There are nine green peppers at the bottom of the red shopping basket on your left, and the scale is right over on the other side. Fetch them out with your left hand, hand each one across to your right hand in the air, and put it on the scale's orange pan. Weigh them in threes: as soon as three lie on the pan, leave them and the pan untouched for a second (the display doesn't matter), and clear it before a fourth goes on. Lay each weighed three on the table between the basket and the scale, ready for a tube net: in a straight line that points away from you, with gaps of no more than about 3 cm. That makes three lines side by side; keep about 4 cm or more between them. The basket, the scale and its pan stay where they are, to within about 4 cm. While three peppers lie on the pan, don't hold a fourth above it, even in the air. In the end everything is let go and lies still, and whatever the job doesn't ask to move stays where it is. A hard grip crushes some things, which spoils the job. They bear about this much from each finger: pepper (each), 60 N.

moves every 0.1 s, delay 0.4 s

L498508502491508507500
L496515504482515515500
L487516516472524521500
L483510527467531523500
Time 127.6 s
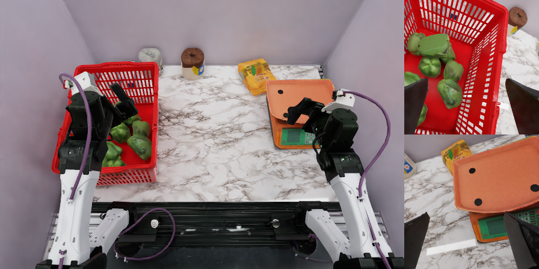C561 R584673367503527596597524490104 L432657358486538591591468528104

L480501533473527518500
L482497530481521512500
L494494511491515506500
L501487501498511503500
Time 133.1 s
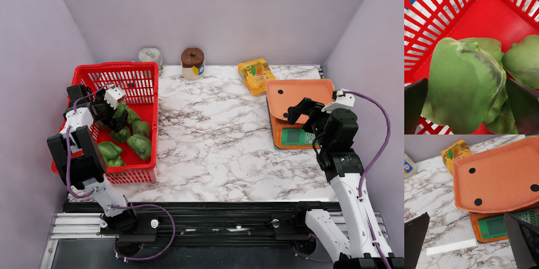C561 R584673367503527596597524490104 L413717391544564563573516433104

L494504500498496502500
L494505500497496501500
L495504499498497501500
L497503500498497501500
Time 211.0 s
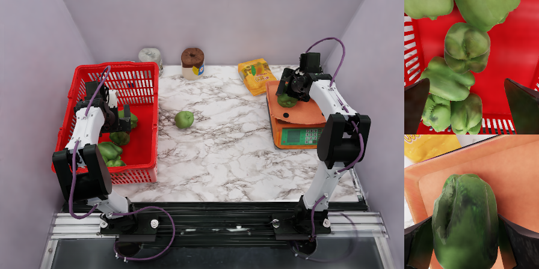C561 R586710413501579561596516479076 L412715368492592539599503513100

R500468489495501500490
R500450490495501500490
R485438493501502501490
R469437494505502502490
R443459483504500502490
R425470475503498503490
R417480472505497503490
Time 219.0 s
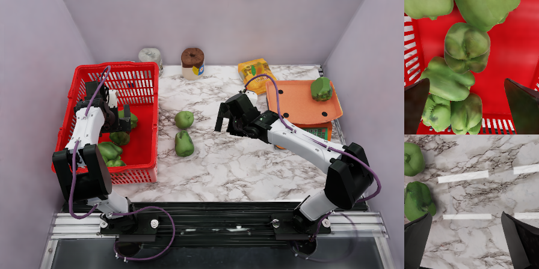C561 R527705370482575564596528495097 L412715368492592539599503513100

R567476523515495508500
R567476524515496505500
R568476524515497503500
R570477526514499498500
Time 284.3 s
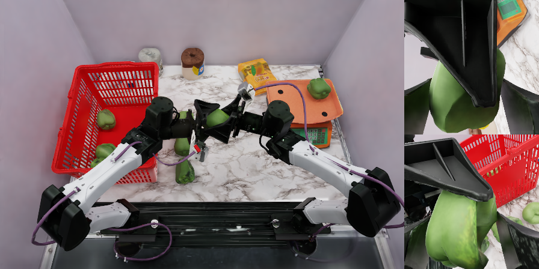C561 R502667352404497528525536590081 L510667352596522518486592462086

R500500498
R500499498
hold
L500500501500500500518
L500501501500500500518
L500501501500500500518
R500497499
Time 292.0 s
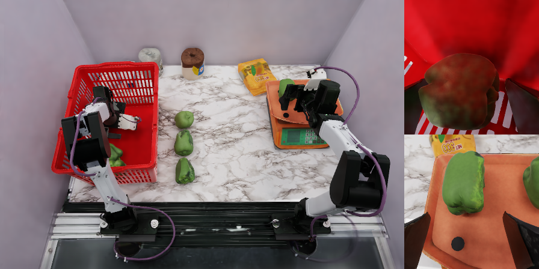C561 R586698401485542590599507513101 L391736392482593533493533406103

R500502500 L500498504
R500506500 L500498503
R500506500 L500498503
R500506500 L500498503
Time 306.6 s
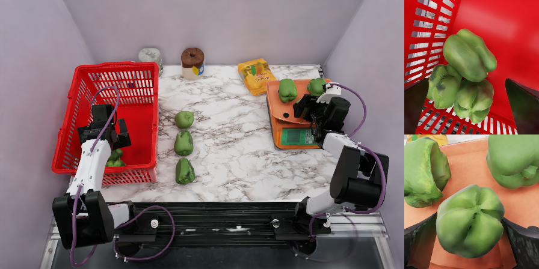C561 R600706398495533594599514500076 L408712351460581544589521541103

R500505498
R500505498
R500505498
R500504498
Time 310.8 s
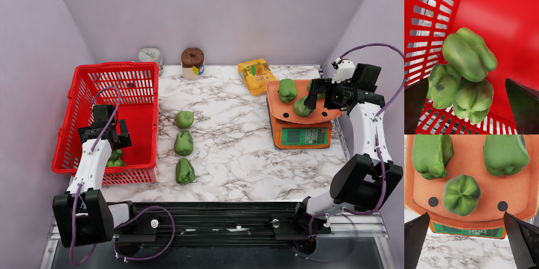C561 R604688389487568572599505513103 L408713351460581543588522541103

R498492500502496497500
R498492500502497497500
R498493501502498498500
R498496500
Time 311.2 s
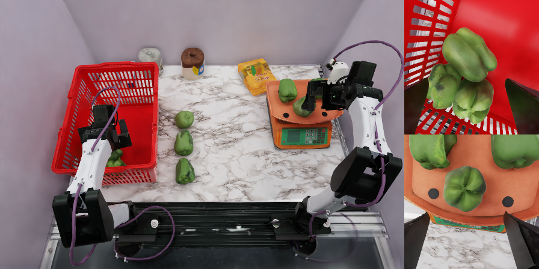C561 R603691388485574566598506516103 L408713351460581543588522541103

R498496500
R499497499
R499497500
hold
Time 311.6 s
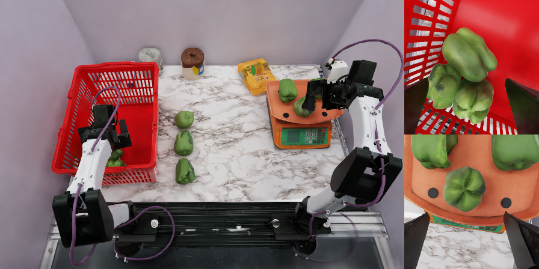C561 R603690388484574566598504519103 L408713351460581543588522541103

hold
hold
hold
hold
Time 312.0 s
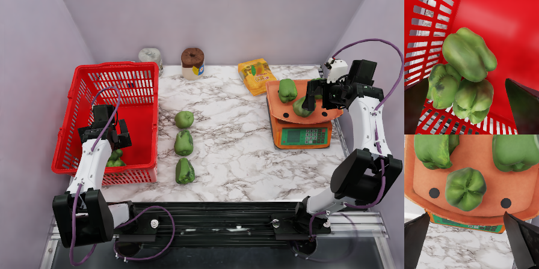C561 R603689388485573567598503520103 L408713351460581543588522541103

hold
hold
hold
hold
hold
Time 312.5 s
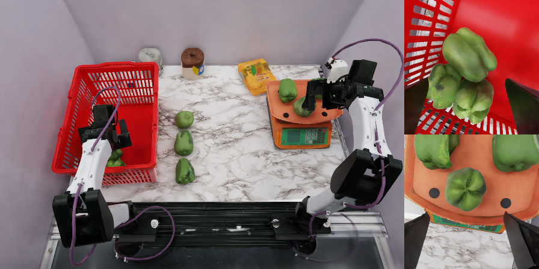C561 R603688388485573567598503520103 L408713351460581543588522541103

hold
hold
hold
hold
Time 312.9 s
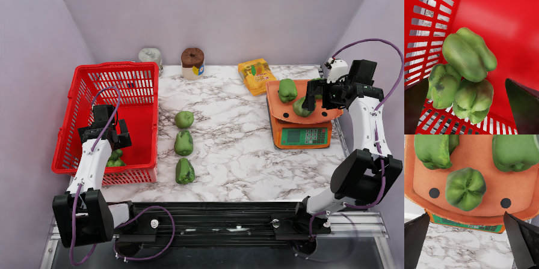C561 R603688388485573567598503520103 L408713351460581543588522541103

R499508509503505499500
R497515518505509498500
R494532522505508498500
R493544523503506498500
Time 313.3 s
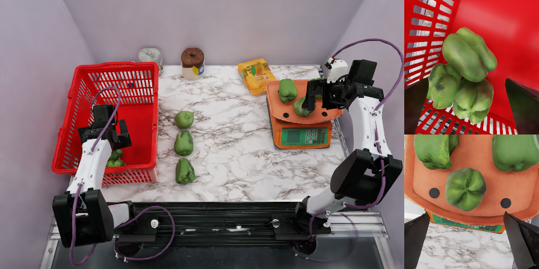C561 R603688388485573567598503520103 L408713351460581543588522541103

R498545520502504499500
R501544518500503499500
R502537513
R501530510500501500500
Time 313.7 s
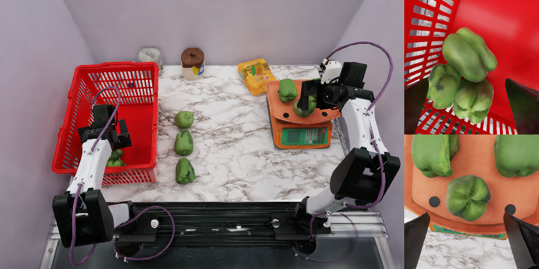C561 R600693391488572569599501516103 L408713351460581543588522541103

R500524506
R500522504499500500500
R500519501
R500515500
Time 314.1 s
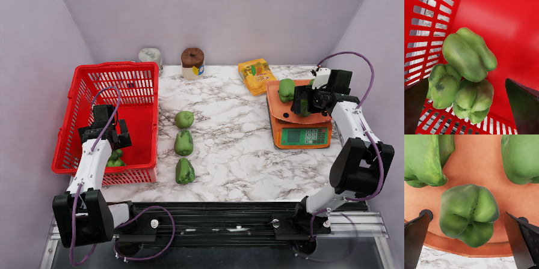C561 R599705395490572568599501513103 L408713351460581543588522541103

R500513498
R500512498
R500513497
R500513497
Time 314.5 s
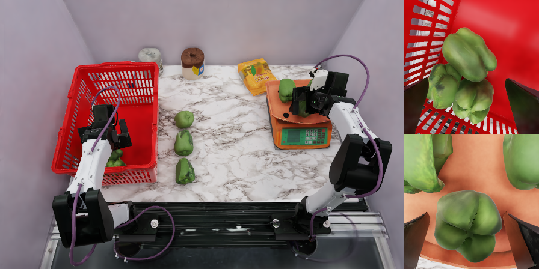C561 R599708397490572569599500513103 L408713351460581543588522541103

R500512497
R500508498
R500502500
hold
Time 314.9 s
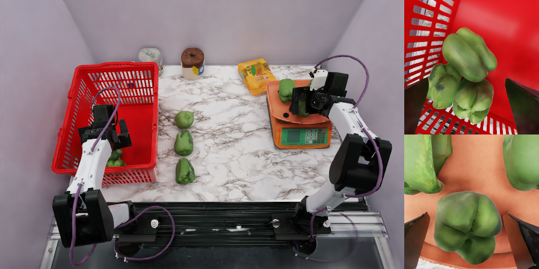C561 R599709397490572569599500513103 L408713351460581543588522541103

hold
R500500500500500500460
R500500500500500500460
R500500500500500500460
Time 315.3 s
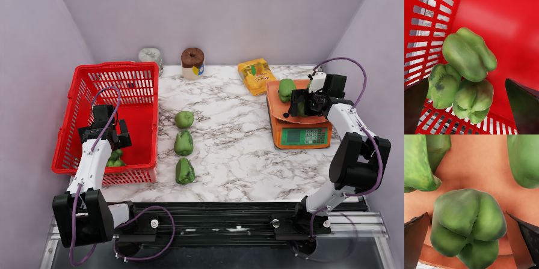C561 R599711396490573568599501513103 L408713351460581543588522541103

R500500500500500500460
R500500500500500500460
R500500500500500500460
hold
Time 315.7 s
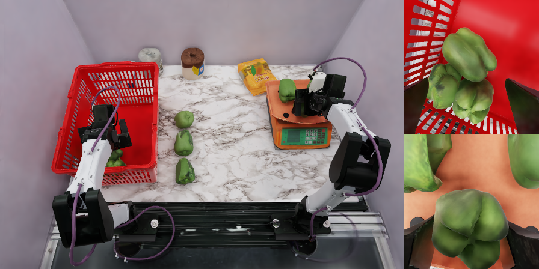C561 R599711396490573568599501513073 L408713351460581543588522541103

hold
R499495495497500501490
R499490491495500501490
R499473490494501501490
R500456490494502501490
R490442495498504500490
R480436499502505500490
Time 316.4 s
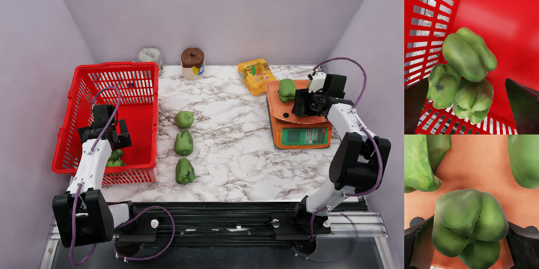C561 R599711396490573568599501513073 L408713351460581543588522541103

R454448498502505500490
R436458496502505501490
R425474497503504501490
R424486500503504502490
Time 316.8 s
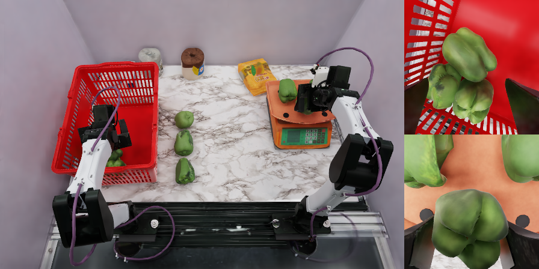C561 R598703395491577564599502511073 L408713351460581543588522541103

R429499503504506501490
R433509507504507501490
R434520512504509501490
R434527514505510501490
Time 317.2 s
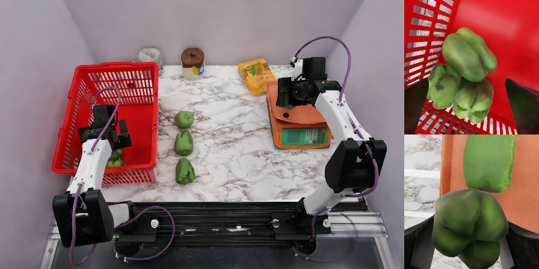C561 R575697395489578562599502515073 L408713351460581543588522541103

R434528514507512501490
R434525516510513501490
R433525518512514502490
R433525520513514503490
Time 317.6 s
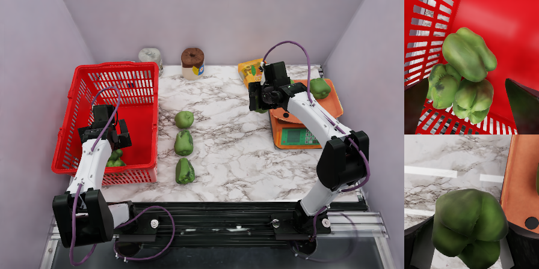C561 R551704393489579560599502516073 L408713351460581543588522541103

R442523524514512504490
R452521525514510505490
R471514524512508505490
R483507523510507504490
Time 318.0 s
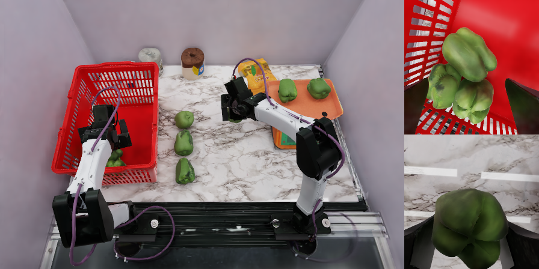C561 R528720392494580560599498512073 L408713351460581543588522541103

R492498521509505503490
R495493518508504502490
R496487516508503502490
R498486514507503502490
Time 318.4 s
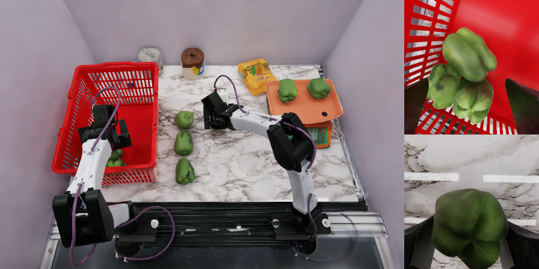C561 R514735392497578563600497508073 L408713351460581543588522541103

R499486512506503502490
R499486511505503501490
R500487510505503501490
R500487510505503501490
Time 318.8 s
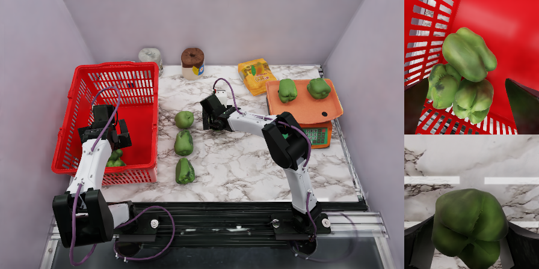C561 R513738394497576564600498507073 L408713351460581543588522541103

R500487510505503501490
R499488509504502501490
R498489507503502501490
R498491505
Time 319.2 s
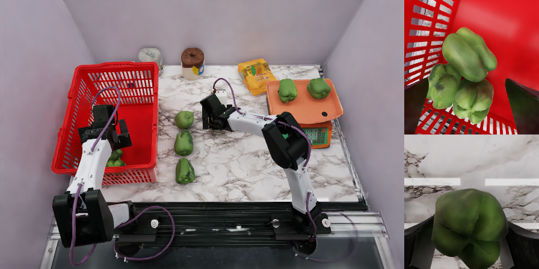C561 R513738395497576565600499506073 L408713351460581543588522541103

R499495502
hold
hold
hold
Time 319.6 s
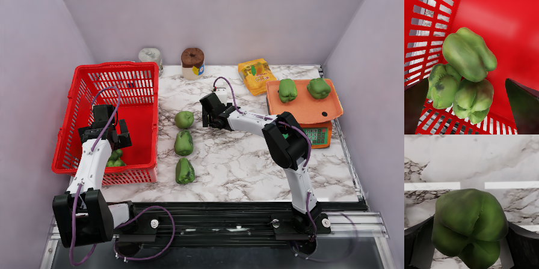C561 R513736397498573568600499504073 L408713351460581543588522541103

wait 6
R500505502
R499510505501499501490
R500513504
R501517503500499500490
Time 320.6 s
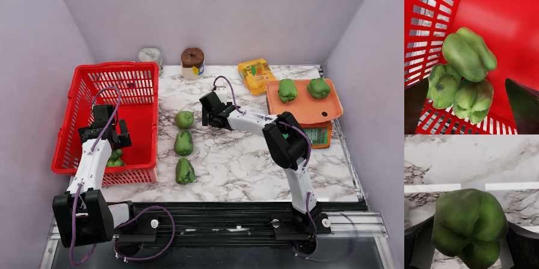C561 R513735397498573568600499503072 L408713351460581543588522541103

R502519501
R504520499
R504519499
R504517499
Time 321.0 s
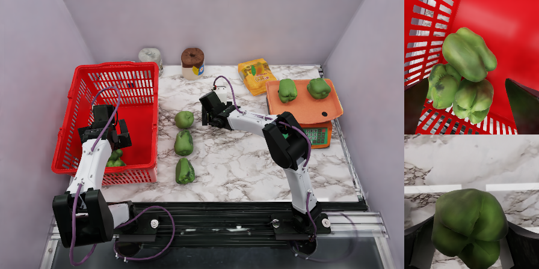C561 R512734398498572569600500503072 L408713351460581543588522541103

R504517499498499499514
R504517499498499499512
R504516498498499499511
R503514496497499498500
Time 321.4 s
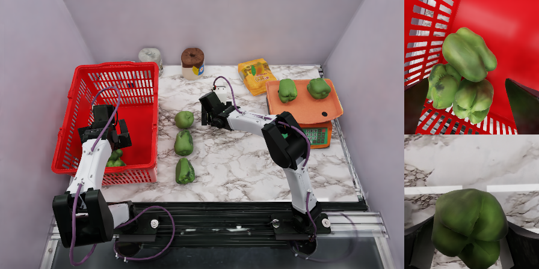C561 R512735398498572570600500503072 L408713351460581543588522541103

R502511495497499498500
R501507496498499499500
R501503496498499499510
R501501497499499500510
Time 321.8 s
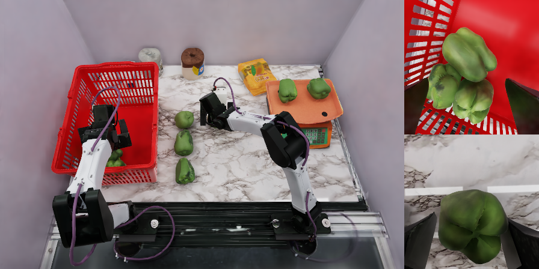C561 R512737399497571570600501503084 L408713351460581543588522541103

R500500498499499500508
hold
R501500498
R501500498
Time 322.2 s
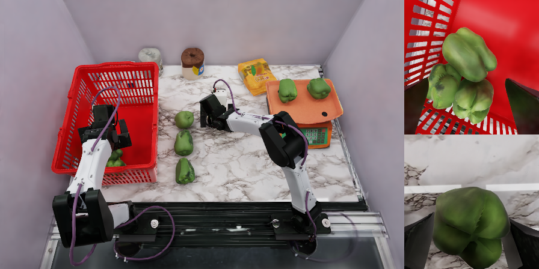C561 R512739398498572569600500504089 L408713351460581543588522541103

R504494492498500498500
R506488486496501497500
R508469477496501496500
R511449469495501496500
R508429467498500498500
R504415469
R520417481501500501508
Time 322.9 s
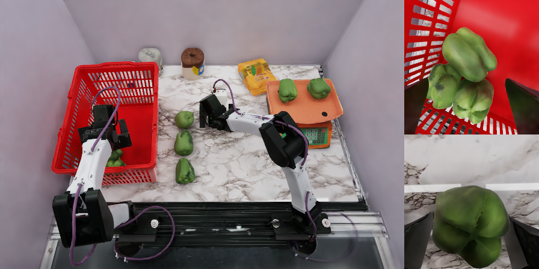C561 R513739397498573568600499504093 L408713351460581543588522541103

R537425494500500500508
R560438508499501500506
R575447517
R581453522498501500500
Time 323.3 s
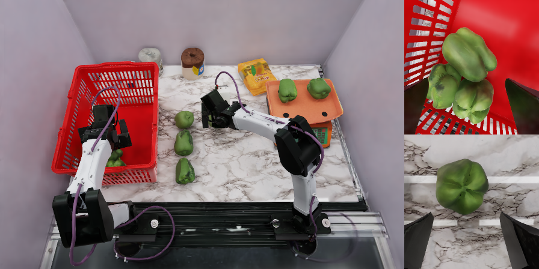C561 R516723388499576565600496507094 L408713351460581543588522541103

R578457521
R574462522498497501500
R571463524499496502500
R572462527501496503500
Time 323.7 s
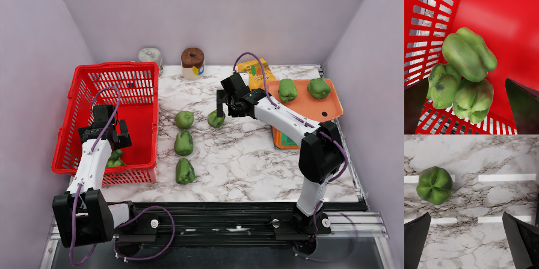C561 R534707391501577563600496503100 L408713351460581543588522541103

R571463528502496503500
R559470525503497503500
R547479523502498502500
R524490514
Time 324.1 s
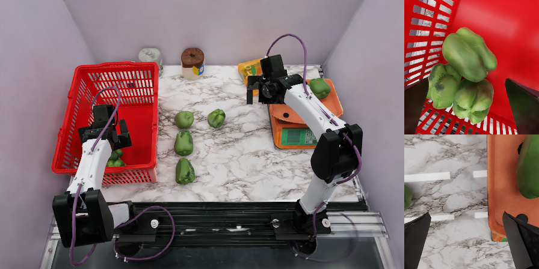C561 R561699399503580560600497499100 L408713351460581543588522541103

R505493508501497501500
R495493504501497501500
R495491504502498501500
R495491504
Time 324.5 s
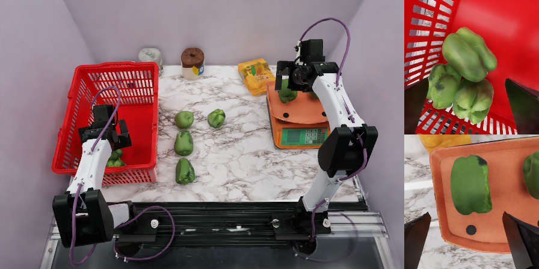C561 R583691407503578562600500496100 L408713351460581543588522541103

R496491505503499500500
R497491505
R497494504
R497496503
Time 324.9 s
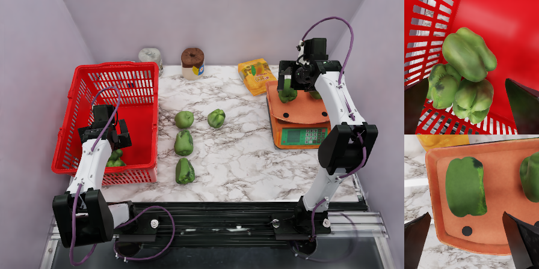C561 R584691407501579561600501497100 L408713351460581543588522541103

R498499501
hold
hold
hold
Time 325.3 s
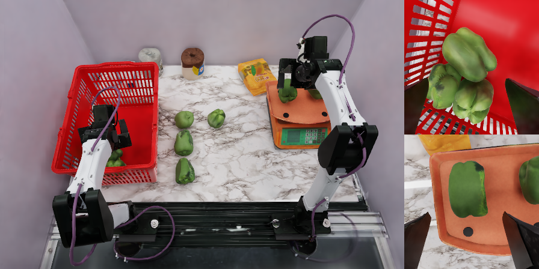C561 R584689408501578563600501498100 L408713351460581543588522541103

hold
R501509508503501499500
R500517515506502498500
R500534519505502498500
R501547519503501498500
R503546517501502499500
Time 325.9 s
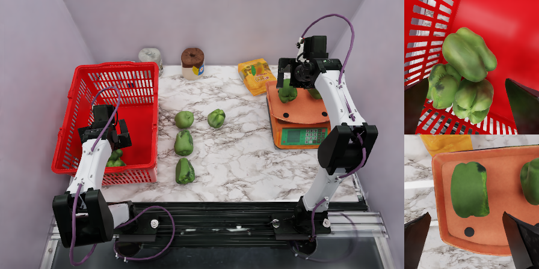C561 R583689408500578563600501499100 L408713351460581543588522541103

R504542515
R505530511501502499500
R505522509
R505517506501502499500
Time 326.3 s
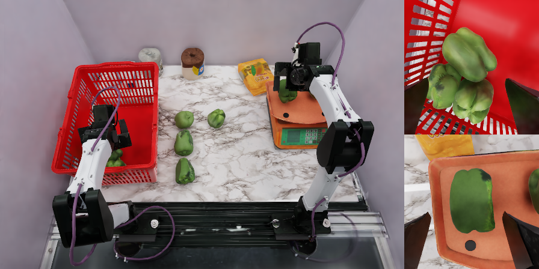C561 R582698412500577564600500499100 L408713351460581543588522541103

R505517503
R506515500
R506512498
R505508498
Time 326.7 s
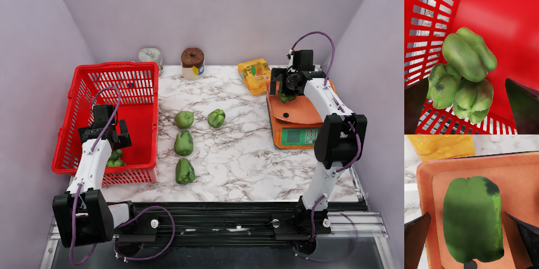C561 R582707415501577564600500499100 L408713351460581543588522541103

R505507498
R506507498
R506507497
R505506497
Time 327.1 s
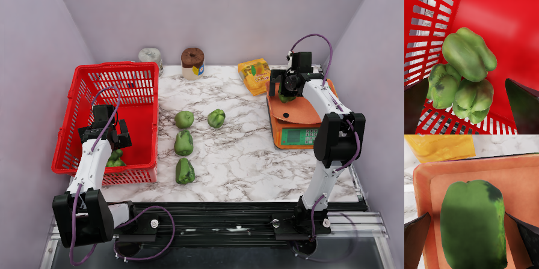C561 R582710416501577564600500499100 L408713351460581543588522541103

R504506498
R503504498
R502503498
R502503498
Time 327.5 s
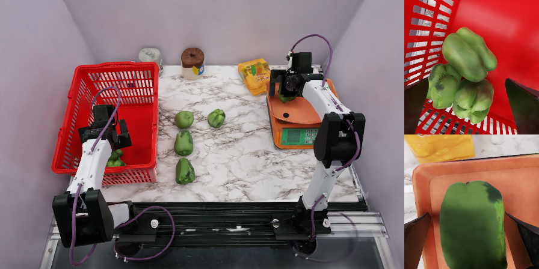C561 R582710416501576564600500499100 L408713351460581543588522541103

R501503498498501499460
R501503498498500499460
R500501499499500500460
R500500499499500500460
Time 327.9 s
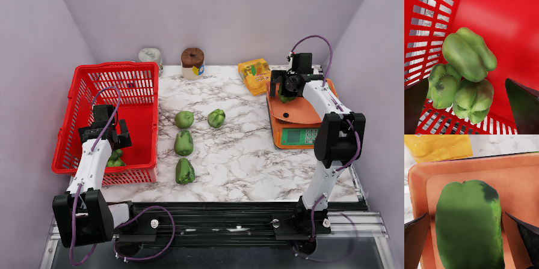C561 R583711416502576564600500498100 L408713351460581543588522541103

R500500499499500500460
R500500499499500500460
hold
hold
